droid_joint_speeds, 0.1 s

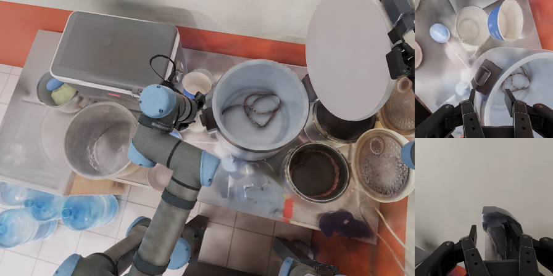R joints 78 -80 76 -178 -46 5, 699 -126 735, 85 53 3, 53 -84 -8, 52. L joints 80 -98 90 -96 -93 -76, 506 326 427, 24 -11 -96, 87 -42 27, 45. Camera 278 159 1224, 19 13 -97, 25 -96 -8

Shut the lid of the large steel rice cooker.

[0.00, 0.00, 0.00, 0.00, 0.00, 0.00, 0.41, 0.55, -0.33, 0.26, -0.19, -0.37, 0.78, 0.49]
